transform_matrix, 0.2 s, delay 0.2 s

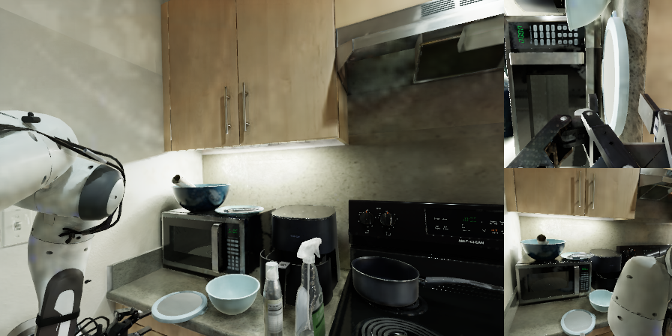R 572 293 18, 96 -27 0, 0 0 -100, 45. Camera 2 -309 472, 92 39 1, 39 -92 -2
matrix: -0.275 -0.004 0.962 0.572 -0.962 -0.001 -0.275 0.293 0.002 -1.000 -0.004 0.018; gripper: 0.045

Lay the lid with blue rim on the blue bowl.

matrix: -0.261 -0.009 0.965 0.592 -0.965 0.002 -0.261 0.294 0.001 -1.000 -0.009 0.008; gripper: 0.044
